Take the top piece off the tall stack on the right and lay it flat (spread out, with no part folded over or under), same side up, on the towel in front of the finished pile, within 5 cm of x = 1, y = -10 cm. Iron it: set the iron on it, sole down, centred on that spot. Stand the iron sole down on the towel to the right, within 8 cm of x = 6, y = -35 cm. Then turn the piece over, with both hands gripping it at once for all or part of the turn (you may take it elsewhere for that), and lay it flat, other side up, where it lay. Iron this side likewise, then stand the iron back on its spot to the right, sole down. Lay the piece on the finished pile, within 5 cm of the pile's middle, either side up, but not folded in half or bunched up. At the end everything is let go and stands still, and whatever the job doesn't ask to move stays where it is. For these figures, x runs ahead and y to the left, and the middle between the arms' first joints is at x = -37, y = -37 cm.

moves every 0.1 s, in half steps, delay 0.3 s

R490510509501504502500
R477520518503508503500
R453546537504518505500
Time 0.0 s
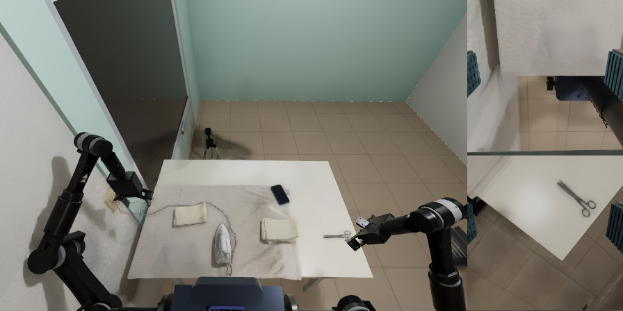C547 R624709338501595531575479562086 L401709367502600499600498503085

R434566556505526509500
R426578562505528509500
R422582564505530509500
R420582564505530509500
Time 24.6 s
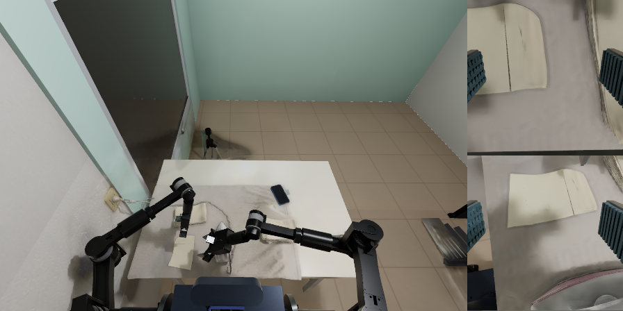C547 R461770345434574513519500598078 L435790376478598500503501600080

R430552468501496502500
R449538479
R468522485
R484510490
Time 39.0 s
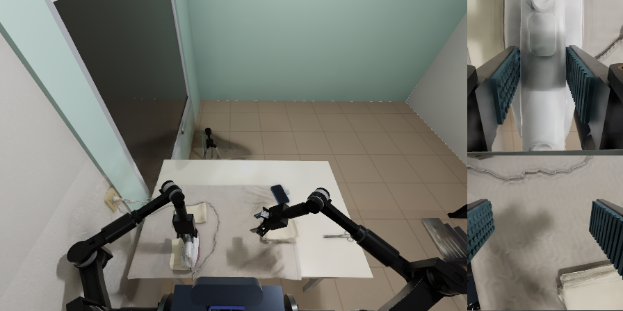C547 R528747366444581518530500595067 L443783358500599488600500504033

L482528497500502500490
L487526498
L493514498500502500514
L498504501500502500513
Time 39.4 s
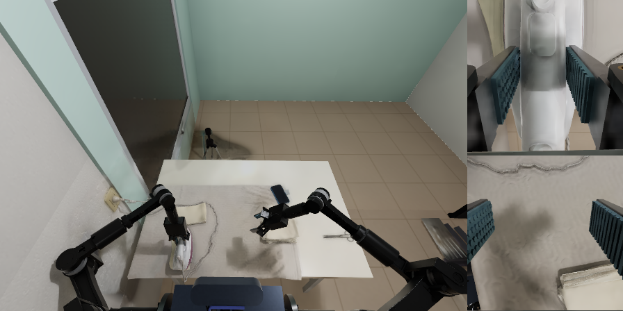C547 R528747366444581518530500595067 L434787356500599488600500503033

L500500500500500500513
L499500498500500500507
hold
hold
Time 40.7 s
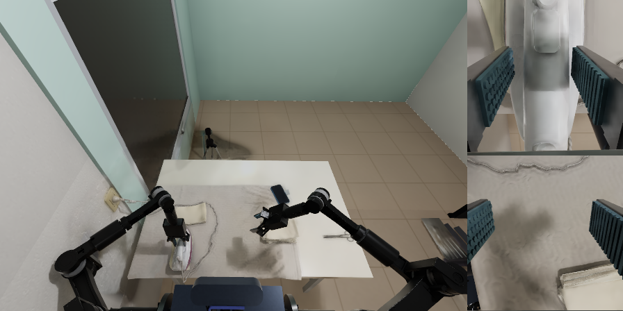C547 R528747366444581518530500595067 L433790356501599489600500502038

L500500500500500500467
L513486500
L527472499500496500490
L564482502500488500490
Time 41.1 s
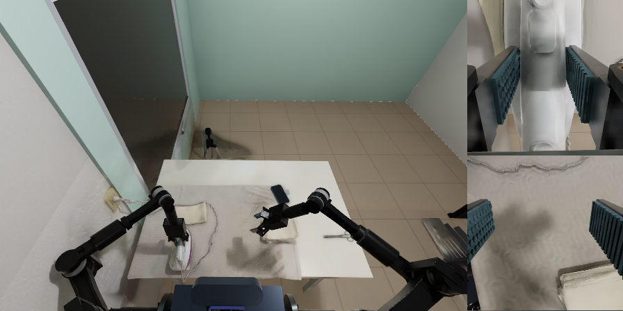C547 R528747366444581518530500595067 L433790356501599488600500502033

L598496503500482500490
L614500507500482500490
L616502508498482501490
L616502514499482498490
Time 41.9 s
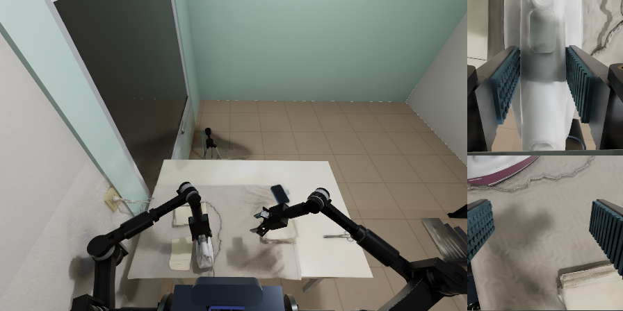C547 R528747366444581518530500595067 L466787359502599488597501524033

L591500520500486500490
L537504511499518498490
L491508503499552498490
L478512503500540500490
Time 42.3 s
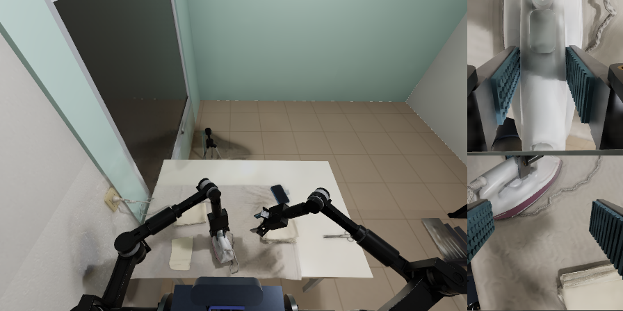C547 R528747366444581518530500595067 L488787365504599488593501538033

L484516501500524500490
L493508498500512500490
hold
hold
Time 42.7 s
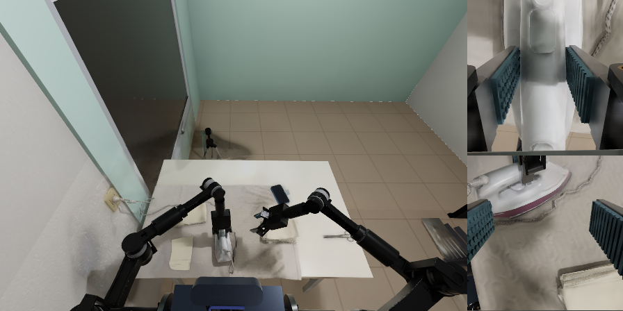C547 R528747366444581518530500595067 L488789366501599487599500512033

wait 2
L501500502500500500523
L500500500500500500523
L500500500500500500522
L503500501500500500509
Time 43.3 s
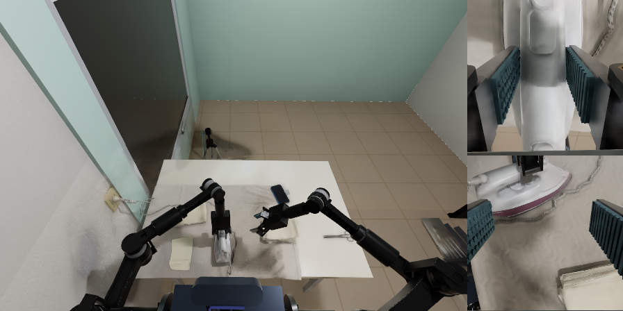C547 R528747366444581518530500595067 L488790366501599487600500509033

L500500500
hold
hold
L501474502
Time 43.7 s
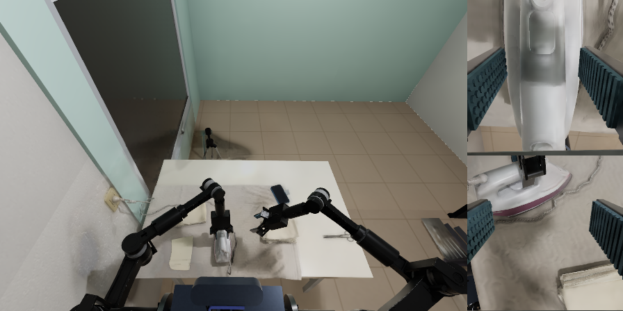C547 R528747366444581518530500595067 L488790366501599487600500509054

L501448502
L480434504503486501505
L460426507503470503505
L427454514506446504511
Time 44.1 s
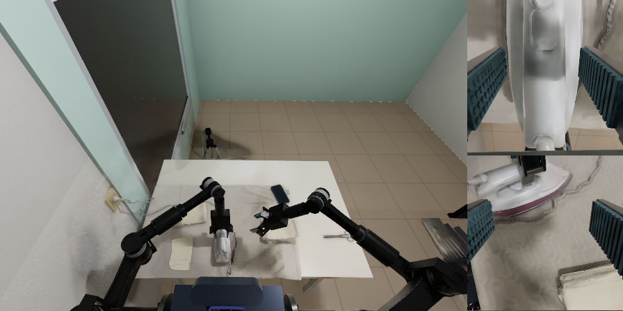C547 R528747366444581518530500595067 L488786366501599487600500508054

L397482519510422505509
L385496521510416505514
L385502521510416505510
L387516521510418511513
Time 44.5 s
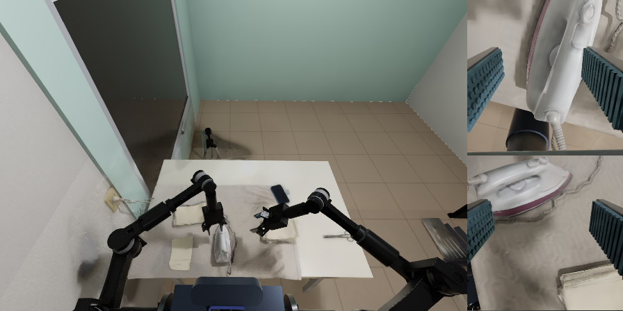C547 R528747366444581518530500595067 L476775368501600491591502541060

L393530514509420516509
L400550510507422521510
L399564508504422526507
L420560506504436524507
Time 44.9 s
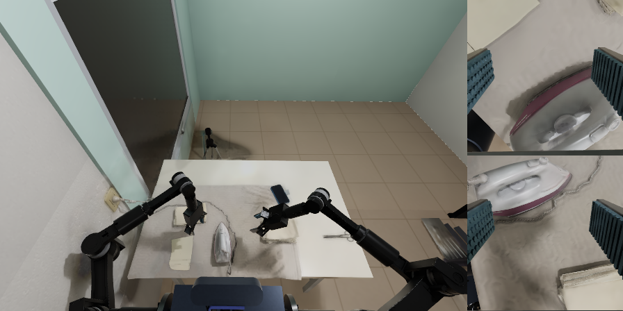C547 R528747366444581518530500595067 L453777372497600500546502589072

L437554502502450518506
L460536501502468512505
L477522499501482508500
L491510499499492503500
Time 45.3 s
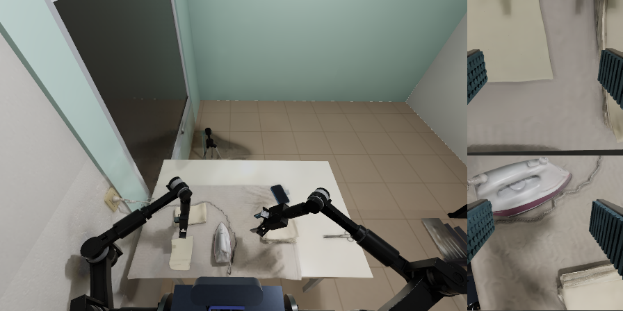C547 R528747366444581518530500595067 L434789374481598497493501600079

hold
hold
hold
L501522497503500489477
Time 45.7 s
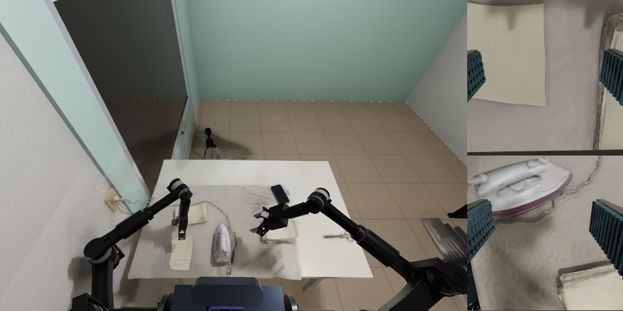C547 R528747366444581518530500595067 L429793374476597495481501598080

L501542497507498477477
L497554497507498470460
L497560497506498468468
L493550498504496482480
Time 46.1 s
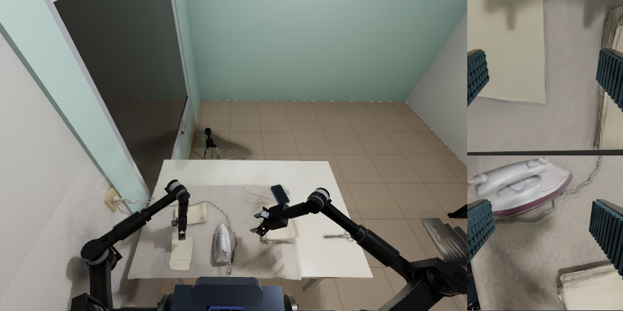C547 R528747366444581518530500595067 L430796374482598497481500598067

L495538497
L499532498
L499526498
L500514500499500498478
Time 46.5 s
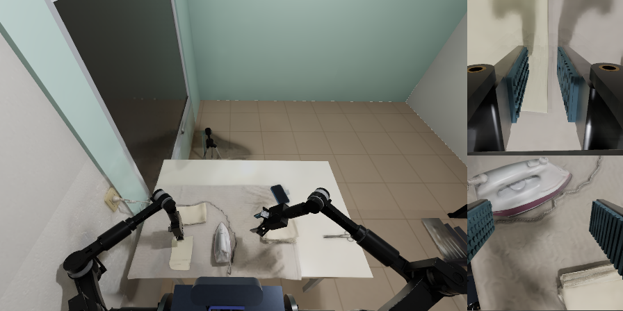C547 R528747366444581518530500595067 L429807373499600500479499598022

L500504500499500498478
L500500500500500500487
L500500500500500500492
L500500500500500500492
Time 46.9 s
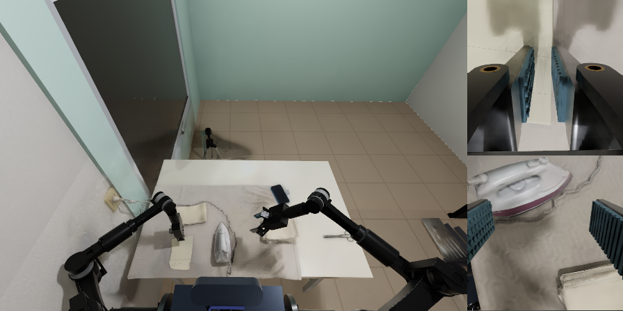C547 R528747366444581518530500595067 L430811373500600500479500598011

L500500500500500500492
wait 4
L501474502
L499450503
L500434506
L500424506
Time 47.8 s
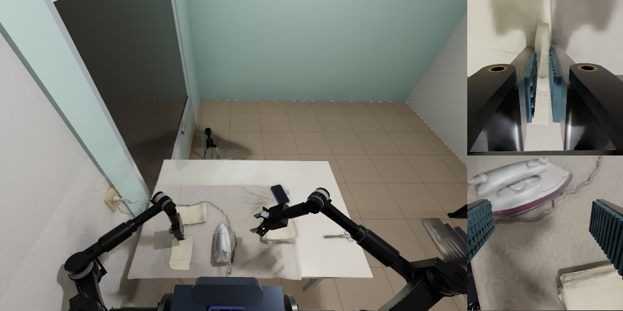C547 R528747366444581518530500595067 L429811373500600500479500598008

L501414508500506500492
L501406510500512500492
L504400511500516500492
L503394516500520500492
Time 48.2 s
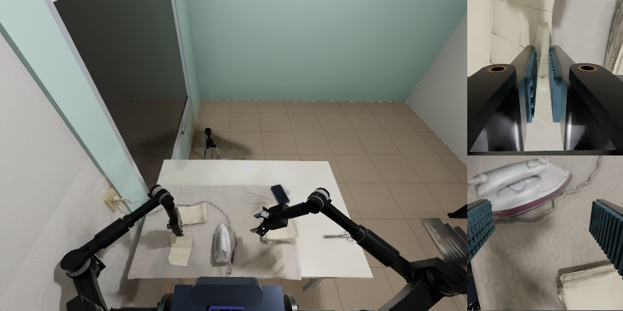C547 R528747366444581518530500595067 L429796374500600500481500598008

L502394518500520500492
L501394521502520499492
L486414528502532499492
L474434536504542499492
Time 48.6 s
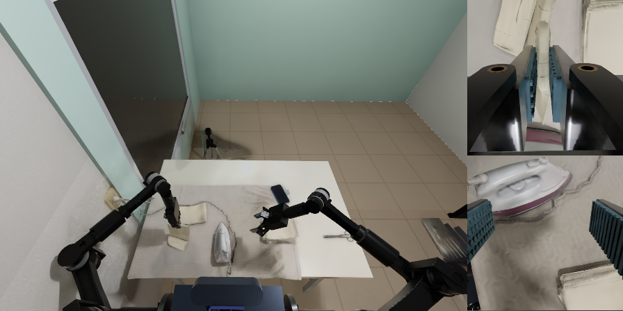C547 R528747366444581518530500595067 L430774377500600499494501600008

L470458537505552496492
L470476535506562494492
L462486538506564494492
L456490540507564496492
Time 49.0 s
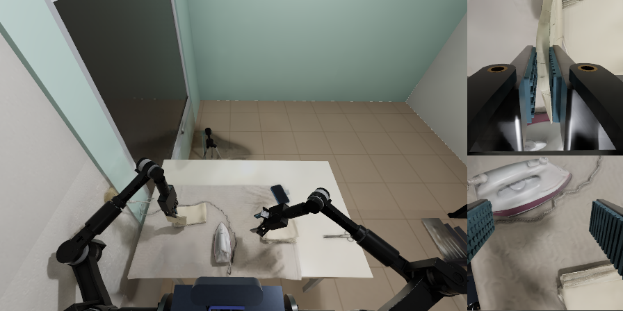C547 R528747366444581518530500595067 L426757383501600502524498597008

L455494542507564496492
L455498542504564494492
L459498541504564494492
L463500540506564494492
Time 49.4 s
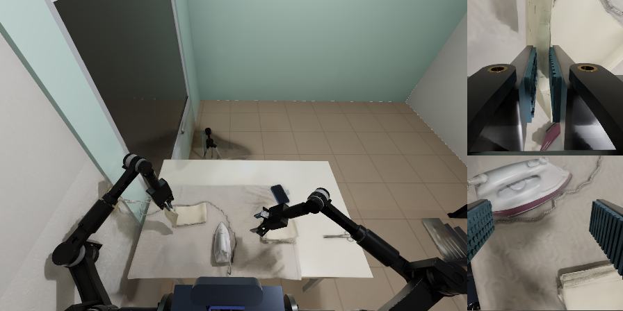C547 R528747366444581518530500595067 L418754391507600504569492572008

L501524535507540489492
L540546531506518485492
L564558521505510484492
L575564515505502484492
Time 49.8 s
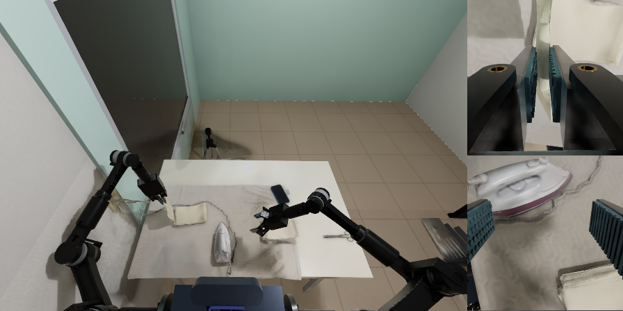C547 R528747366444581518530500595067 L410755401514599504594486532008

L576566513503500489492
L576566513503500491492
L578568512503500489492
L575570511503500489492
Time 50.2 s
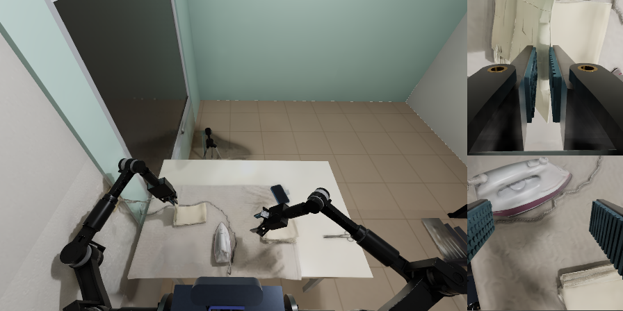C547 R528747366444581518530500595067 L424768405525597507593474525008

L573572512503500491492
L571574512501500491492
L566570510501500491492
L564566508501500491492
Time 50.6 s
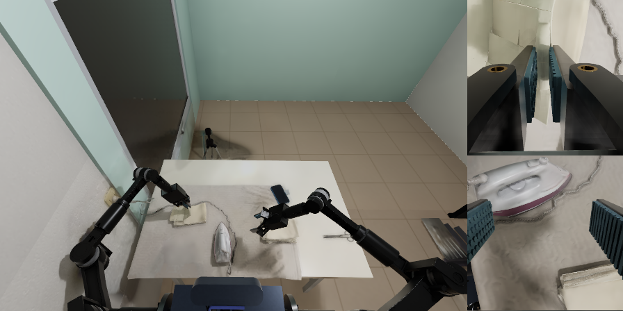C547 R528747366444581518530500595067 L440782408533594509591466524008

L542546505
L527528504
L513512502
L504502499
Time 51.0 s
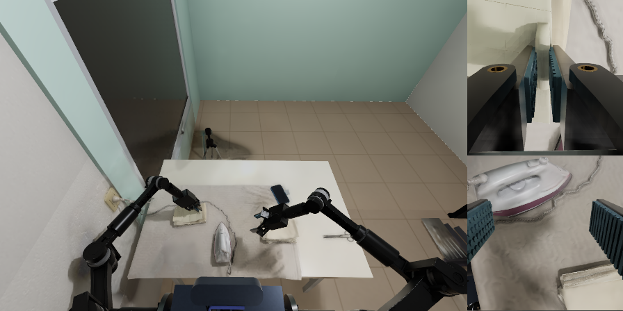C547 R528747366444581518530500595067 L453797411539592510588460524008

hold
hold
hold
hold
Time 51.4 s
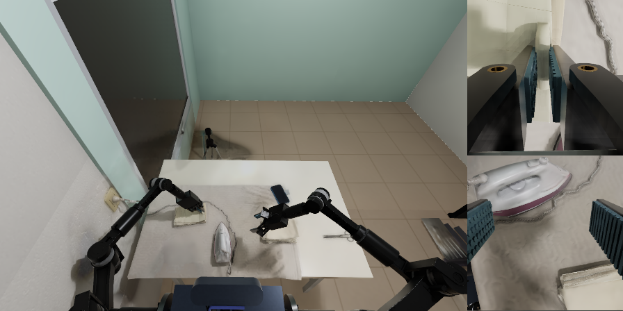C547 R528747366444581518530500595067 L456799411539591510588460524008

L500500500500500500516
L501500502502500499516
L500500500500500500514
L500500500500500500505
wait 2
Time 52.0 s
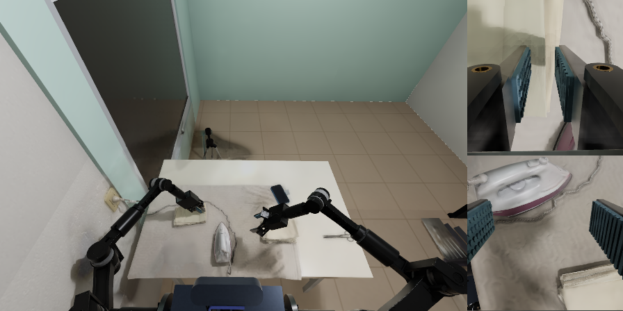C547 R528747366444581518530500595067 L456799411539591511588459524020

hold
L489478497
L479456494
L470424485499500504512
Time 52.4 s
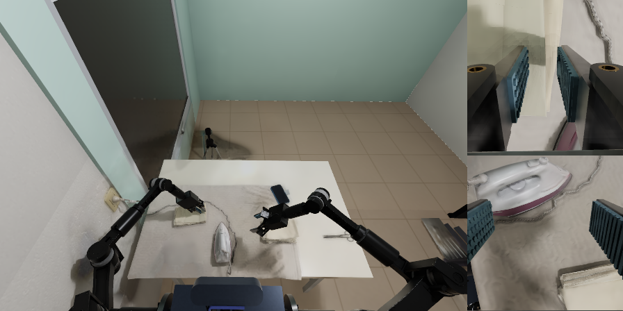C547 R528747366444581518530500595067 L456799411539591511588459524021

L464400474497500509512
L465394465495500516529
L470396455494502521524
L479414461497502518528
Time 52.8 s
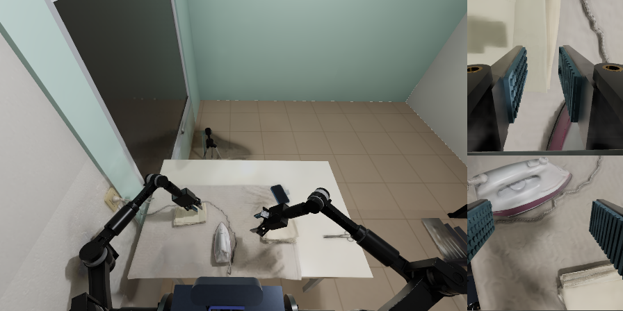C547 R528747366444581518530500595067 L451787408537592510589462524027

L482430470499500515517
L487454479497502509514
L494474489497502505508
L498490494501500502505
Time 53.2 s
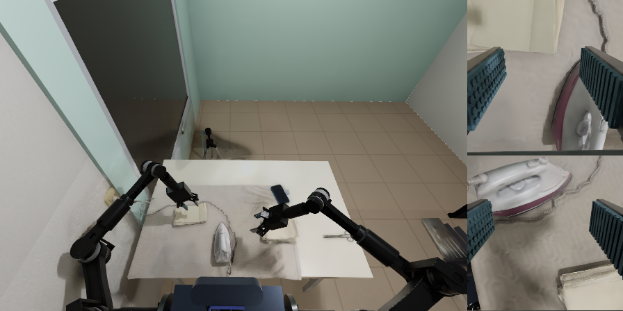C547 R528747366444581518530500595067 L445767400524597506593475525058

hold
hold
hold
hold
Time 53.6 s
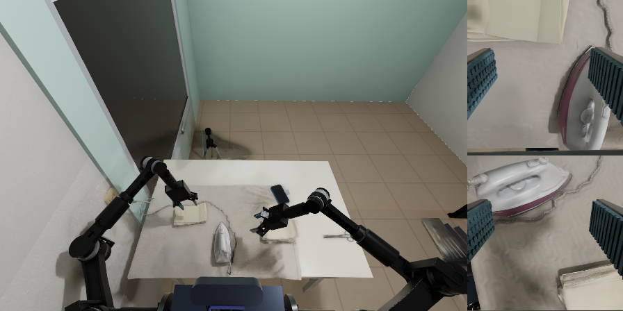C547 R528747366444581518530500595067 L444762397521598505595478524067

hold
hold
hold
hold
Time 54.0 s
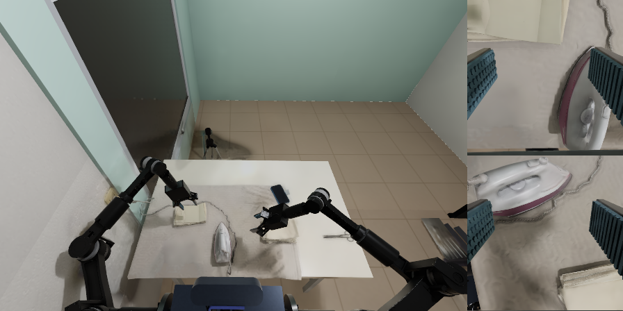C547 R528747366444581518530500595067 L444762397521598505595478524067

hold
hold
hold
hold
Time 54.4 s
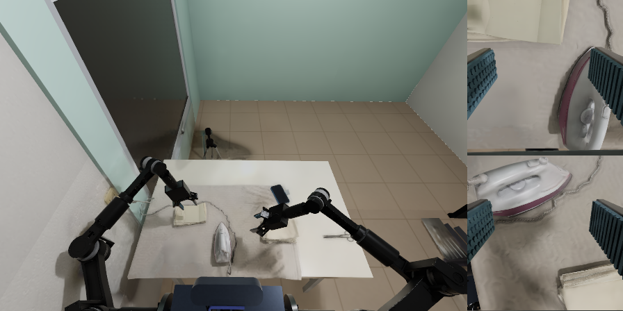C547 R528747366444581518530500595067 L444762397521598505595478524067

hold
hold
hold
hold
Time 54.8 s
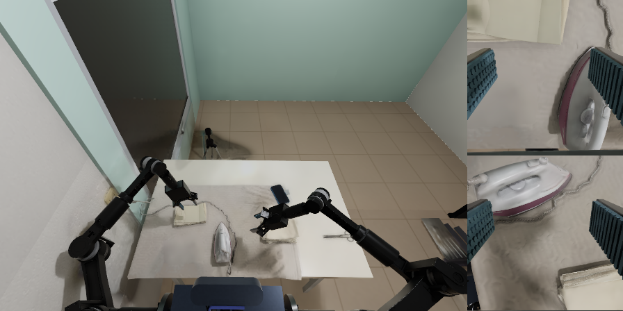C547 R528747366444581518530500595067 L444762397521598505595478524067

done
